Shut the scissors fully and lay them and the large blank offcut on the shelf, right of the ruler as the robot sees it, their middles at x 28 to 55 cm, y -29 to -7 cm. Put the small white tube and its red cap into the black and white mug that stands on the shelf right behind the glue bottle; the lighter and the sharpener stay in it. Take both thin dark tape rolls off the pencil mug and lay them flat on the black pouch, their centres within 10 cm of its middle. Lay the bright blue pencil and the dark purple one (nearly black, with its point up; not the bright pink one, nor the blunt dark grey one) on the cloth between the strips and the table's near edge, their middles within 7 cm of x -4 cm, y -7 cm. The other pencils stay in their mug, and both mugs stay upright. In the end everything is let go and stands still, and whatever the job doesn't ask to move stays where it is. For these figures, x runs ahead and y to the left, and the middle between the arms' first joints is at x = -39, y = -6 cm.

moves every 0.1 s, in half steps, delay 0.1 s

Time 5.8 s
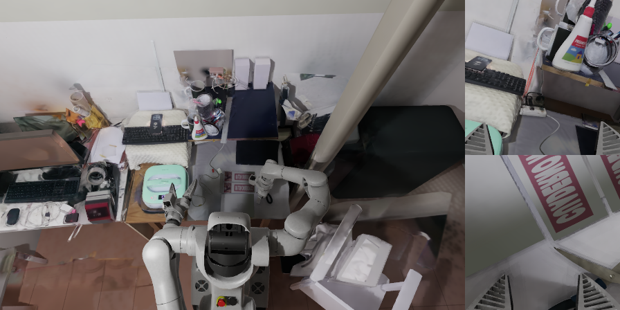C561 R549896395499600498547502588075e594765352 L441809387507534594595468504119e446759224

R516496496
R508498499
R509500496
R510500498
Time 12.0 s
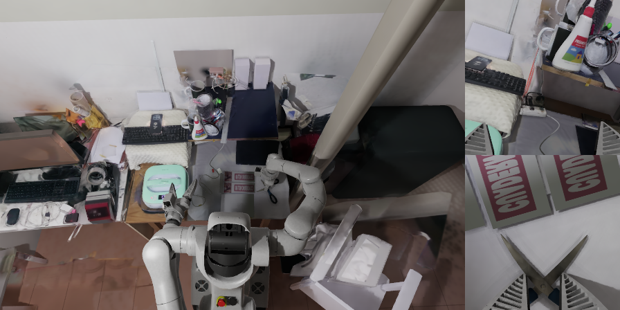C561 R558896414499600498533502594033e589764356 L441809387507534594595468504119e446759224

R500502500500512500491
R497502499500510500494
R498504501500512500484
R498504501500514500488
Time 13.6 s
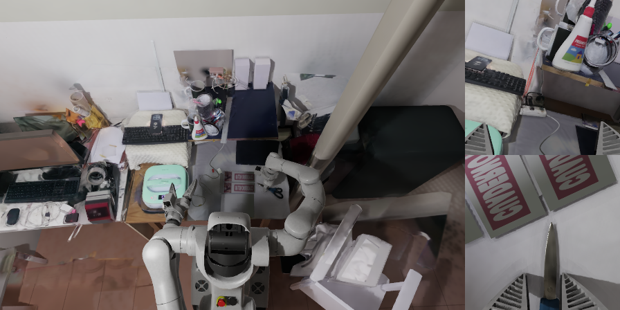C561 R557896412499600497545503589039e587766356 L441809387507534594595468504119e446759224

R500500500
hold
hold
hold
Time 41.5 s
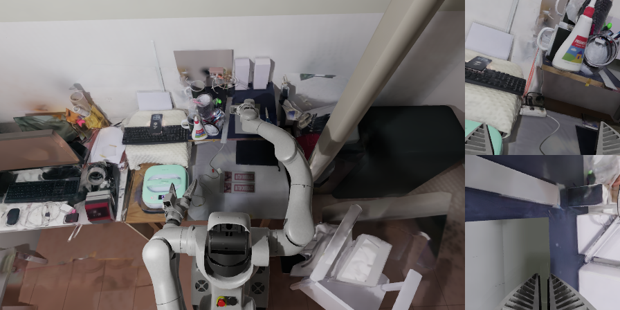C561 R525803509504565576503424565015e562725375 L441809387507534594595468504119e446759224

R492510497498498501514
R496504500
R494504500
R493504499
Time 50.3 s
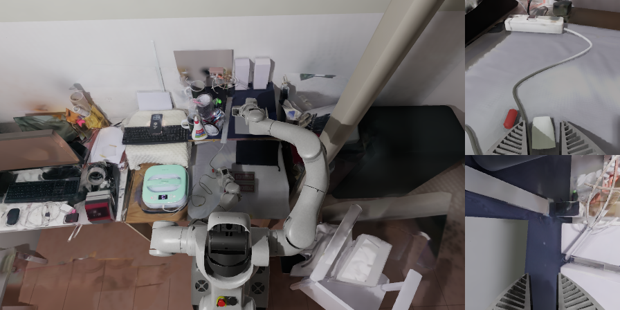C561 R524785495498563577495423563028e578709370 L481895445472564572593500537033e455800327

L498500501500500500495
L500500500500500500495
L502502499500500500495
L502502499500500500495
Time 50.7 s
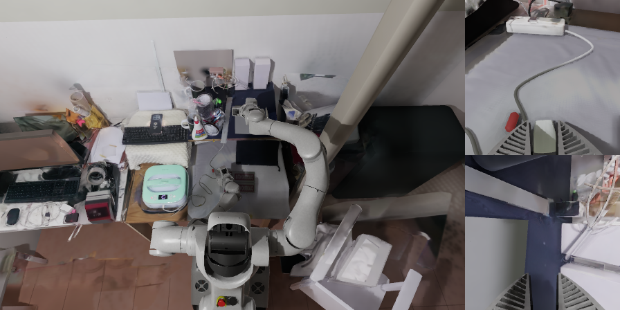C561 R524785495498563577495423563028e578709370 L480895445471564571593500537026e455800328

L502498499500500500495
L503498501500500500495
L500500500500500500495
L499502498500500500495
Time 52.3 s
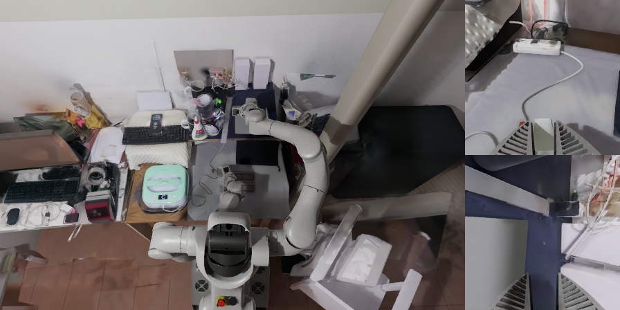C561 R524785495498563577495423563028e578709370 L483875438471564571593500537023e454804312

hold
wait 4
L494486500498510501500
L485472500496520502500
L472458496494530502500
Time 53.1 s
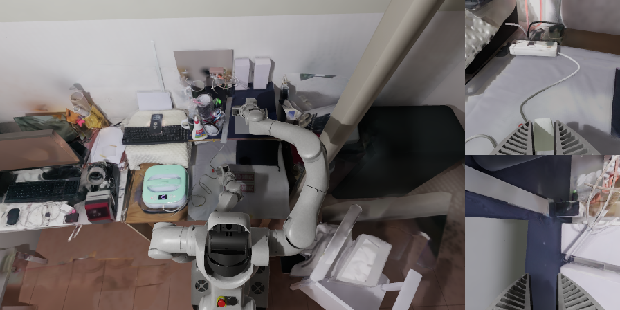C561 R524785495498563577495423563028e578709370 L482872438476564573595500531024e450805310

L467450494494538502500
L464446496494540502500e425504477
L464446496493540503500e425498492
L471448493493540503500
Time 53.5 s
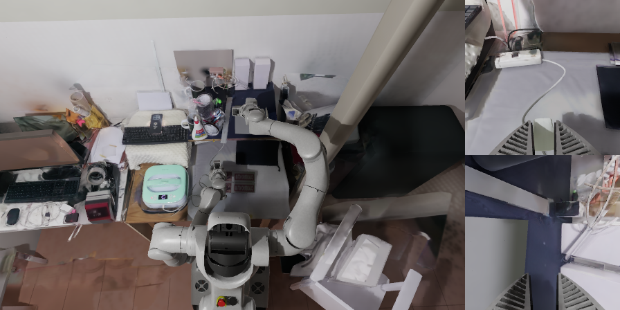C561 R524785495498563577495423563028e578709370 L476862437496568573600502504024e434805308

L471444497495542504500
L468442500495542504500
L466442501495540504500
L466442501496540506500
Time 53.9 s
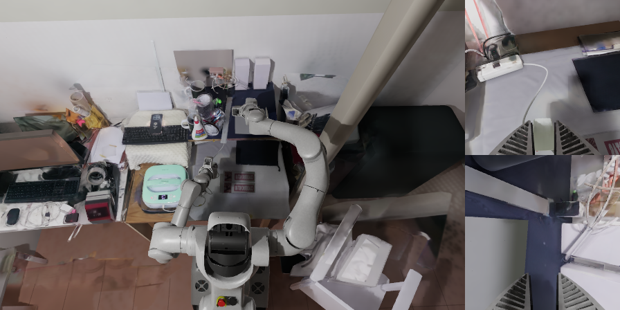C561 R524785495498563577495423563028e578709370 L471851436516571568597502475024e415799313

L464444502496540506500e376418556
L461442505496540506500e370394558
L450440510498540510500
L451438512499538509500
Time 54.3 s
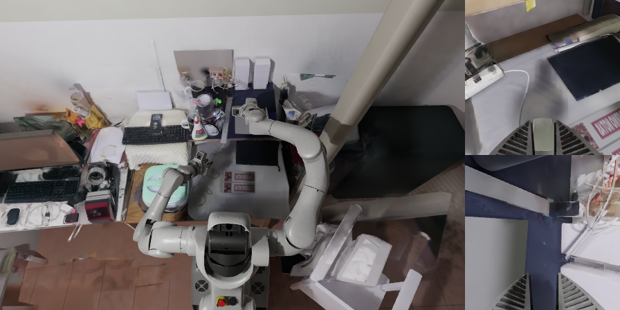C561 R524785495498563577495423563028e578709370 L467841435534575558585502448024e394782322

L454438510499538509500
L455436512499538509500e427342537
L451432518501538513500e445346534
L445424525505536513500
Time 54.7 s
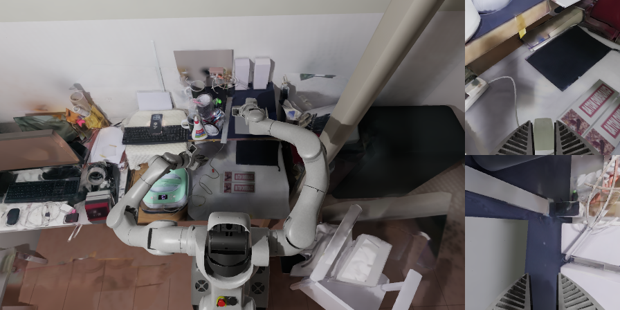C561 R524785495498563577495423563028e578709370 L462831433545578543566503425024e380757329

L449418528507536512500
L456420525507536512500
L461416525507536512500
L465416525510536513500
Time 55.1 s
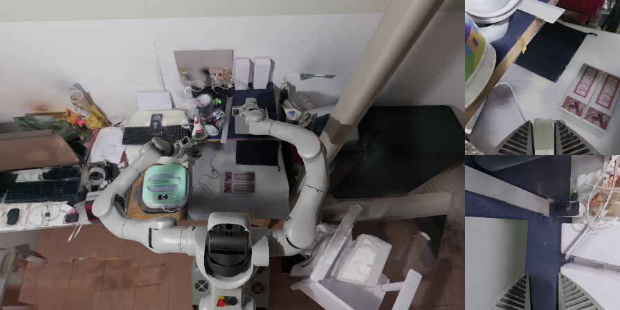C561 R524785495498563577495423563028e578709370 L454819435548582532543510410024e376739334

L468416526512536514500
L473420524512536514500
L475422523513536516500
L478426524515534515500
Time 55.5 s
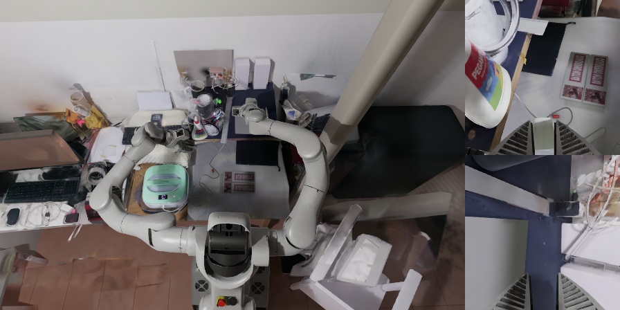C561 R524785495498563577495423563028e578709370 L447806438546585525517519403024e377732338

L479428524518534517500
L479432522518534517500
L481432521518534517500
L476424525518532518500
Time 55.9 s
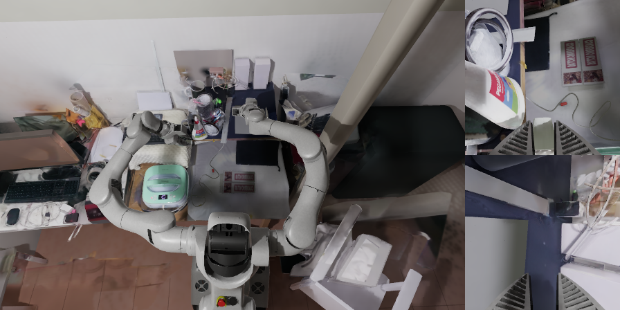C561 R524785495498563577495423563028e578709370 L443796441541588522491528405024e378724341

L474410530522532517500
L476396536524532516500
L479402533522534517500
L482394535523534514500
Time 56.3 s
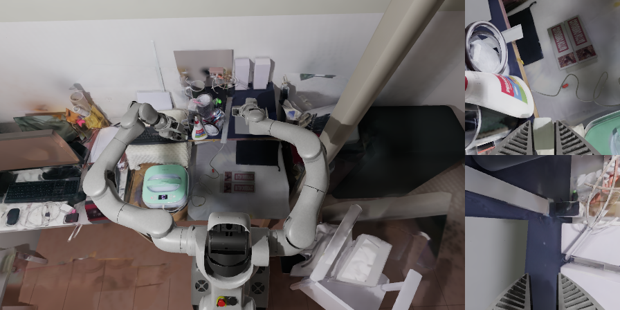C561 R524785495498563577495423563028e578709370 L438786443534591522465534413024e381710343

L487392538525534513500
L503408540522526511500
L519422540518520506500
L514458524510512502500
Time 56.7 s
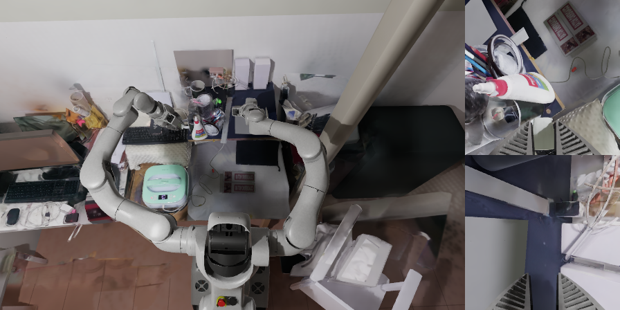C561 R524785495498563577495423563028e578709370 L438769450532590528447542426024e384700345

L506484508504504500500
hold
hold
hold
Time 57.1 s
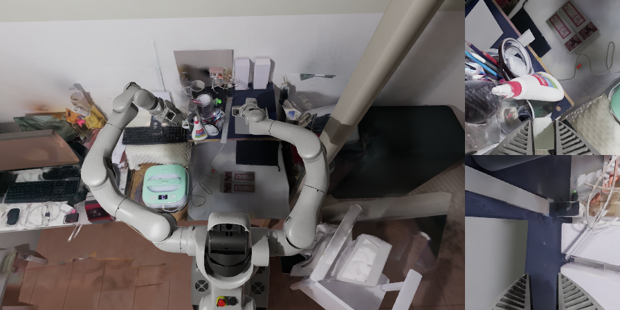C561 R524785495498563577495423563028e578709370 L439767451533590529445543428024e386698347

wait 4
L511504515499510503500
L522508528500518506500
L536512539502526510500
L542518543501530513500e590478577
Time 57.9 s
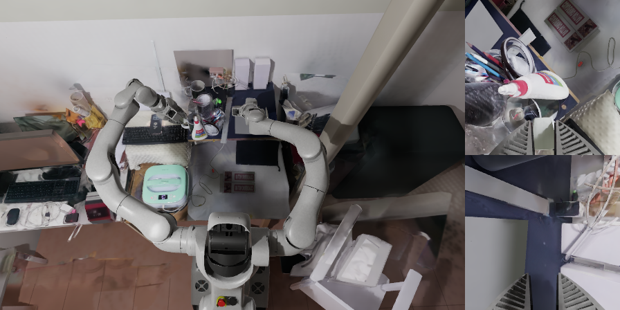C561 R524785495498563577495423563028e578709370 L442768457532591527437542434024e393696353

L535526537498524512500e586480566
L537514532503518507500
L528524521502510504500
L518538512
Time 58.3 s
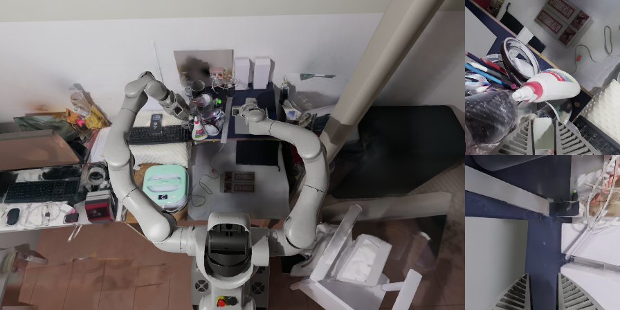C561 R524785495498563577495423563028e578709370 L447773463530593523427538443024e404695363

L514538507
L511536506e521494509
L508528503e523486508
L511502506
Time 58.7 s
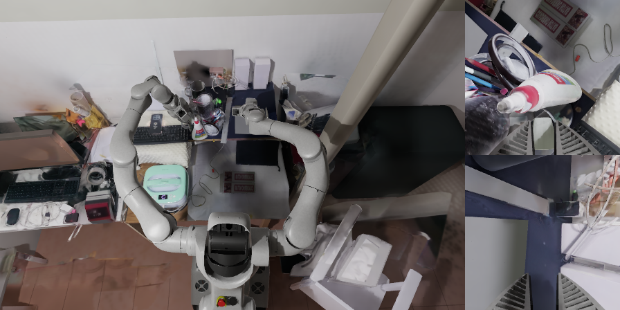C561 R524785495498563577495423563028e578709370 L449781464529593522427536442024e408696366

L510502504
L510510502
L506510500500502500514
L502506499500502500510e510494502
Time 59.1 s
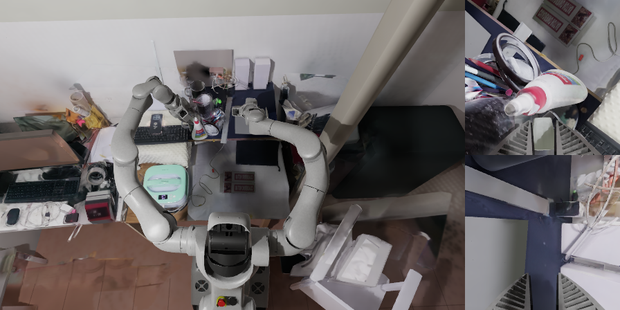C561 R524785495498563577495423563028e578709370 L450781465530593523427538443028e409694366

L500504500500500500505e509494501
L505492502
L504496500
hold
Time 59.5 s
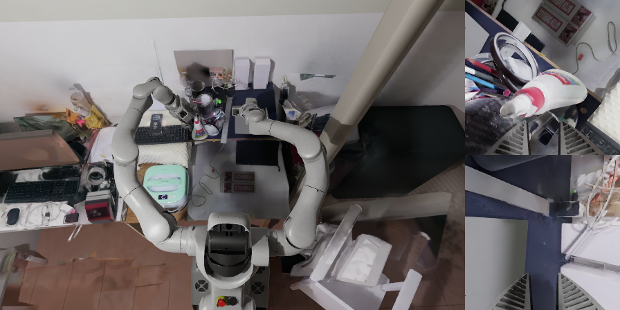C561 R524785495498563577495423563028e578709370 L450782465530593523427538443033e410693366

L491472493
L481444486
L465422473
L454414463
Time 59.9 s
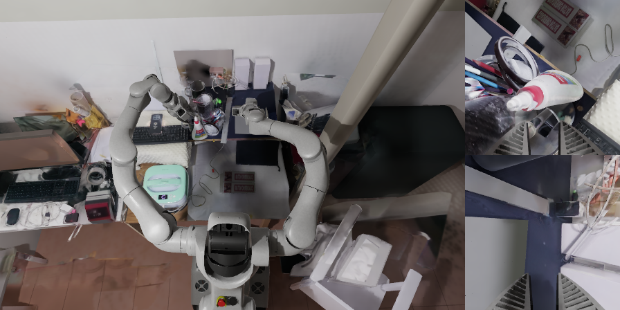C561 R524785495498563577495423563028e578709370 L447774462530593522427537443033e408690363

L455428460e474460459
L459444465e483462464
L480460482
L498478494
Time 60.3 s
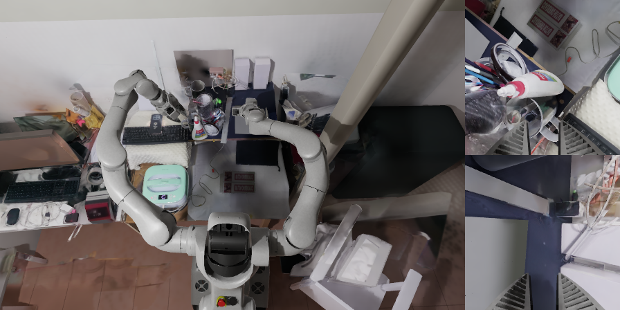C561 R524785495498563577495423563028e578709370 L439763456530593523427538443033e404685357

L500496496
hold
hold
L498506490498492496500
L498514484497482493500
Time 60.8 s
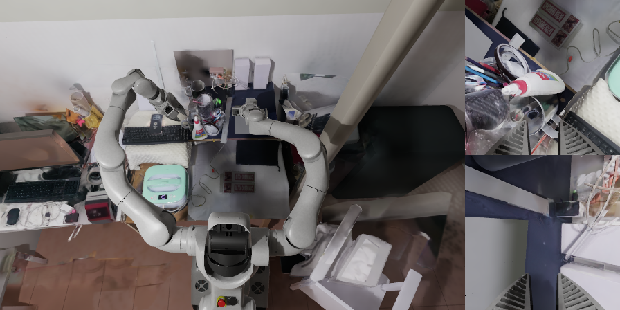C561 R524785495498563577495423563028e578709370 L439763454530593523428538441033e401684354

L494516481497470486500
L491516478498464484500
L490518476498462484500e452490437
L493516477498464484500e460492441
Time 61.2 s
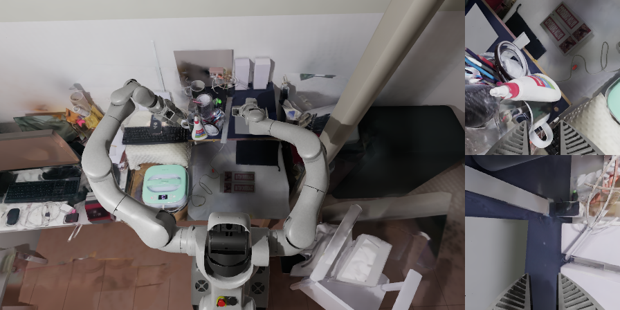C561 R524785495498563577495423563028e578709370 L437770449533591526448541425033e392684345

L501506480500464485500
L502516480499464483500
L504532479499464483500
L507538480499464483500
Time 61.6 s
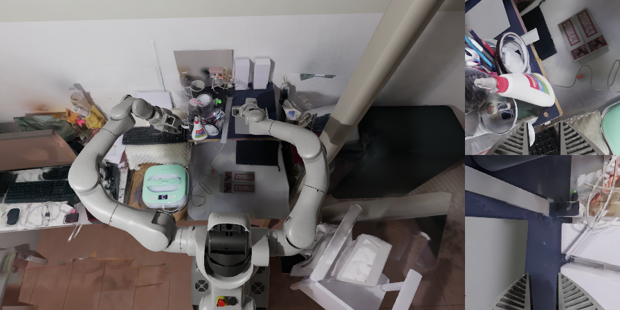C561 R524785495498563577495423563028e578709370 L437775445535587533472544415033e384687335

L511544480499464483500
L514548481499462483500
L518556480499462483500
L519562479501464482500
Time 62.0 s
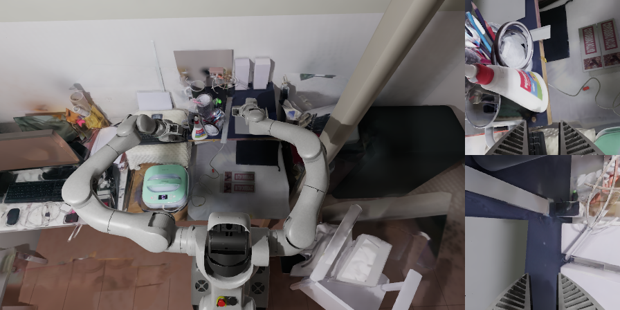C561 R524785495498563577495423563028e578709370 L440785441535584542500545411033e377695328

L522564480502466484500
L522566480500466485500e489528489
L514548486498478490500e497508499
L512536493501478491500
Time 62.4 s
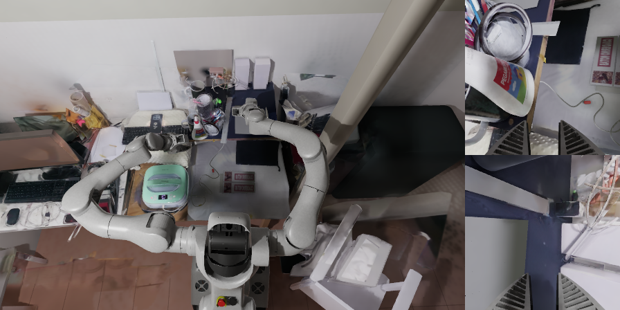C561 R524785495498563577495423563028e578709370 L444798436534580549524543413033e374702325

L517550493502472488500
L513554484499478492500
L513558484499480492500
L517564489499474487500
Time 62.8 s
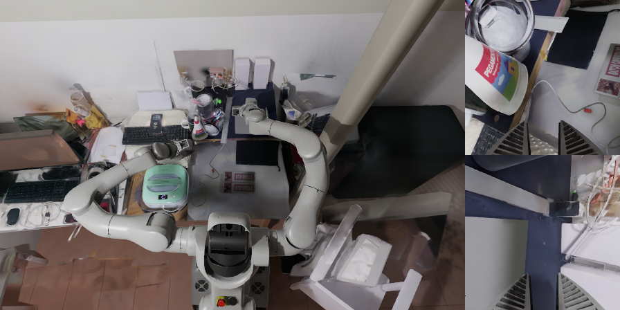C561 R524785495498563577495423563028e578709370 L447806436531577556541542419033e374705327

L514562486498478490500
L516562487496480491500e514496540
L521568489497476488500e522496554
L515562494499480492500
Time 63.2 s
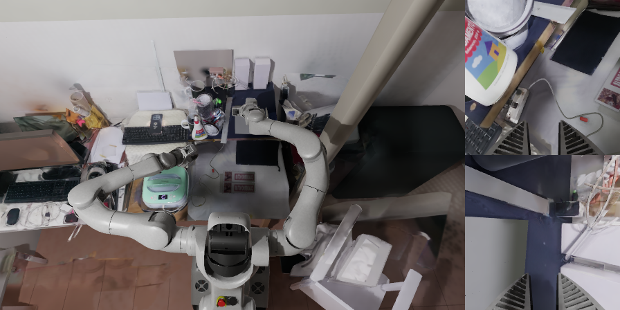C561 R524785495498563577495423563028e578709370 L451818434528575560559537428033e376706333

L516566491498480490500
L517570495497476488500
L517574489496478491500e530520561
L518576491496480491500
